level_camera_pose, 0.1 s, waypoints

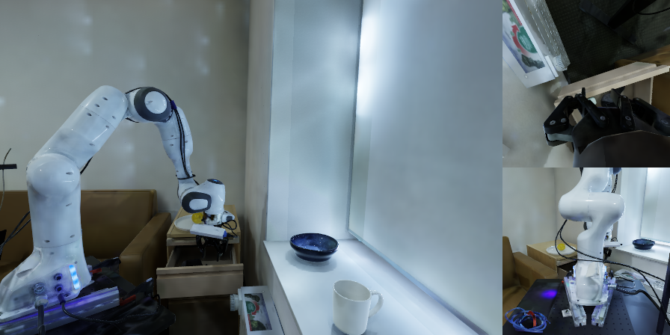R -172 526 1019, -8 99 7, -97 -9 22, 60. Camera 719, 0 13 99, 100 0 0
R457631505492599507403491522060

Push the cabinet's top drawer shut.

R458641502489599511401489500060
